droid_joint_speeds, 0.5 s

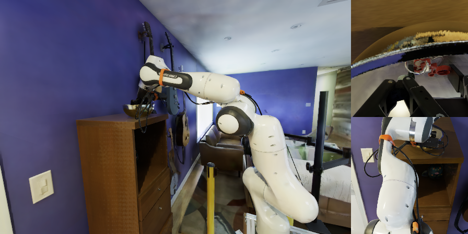R joints 46 14 -61 -67 15 104 -4, 687 -40 619, 49 -4 -87, 10 100 0, 50. Camera 113 620 695, 43 -89 -12, -90 -43 -4

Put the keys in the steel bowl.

[0.03, -0.01, -0.01, -0.02, -0.02, 0.02, 0.01, 0.24]
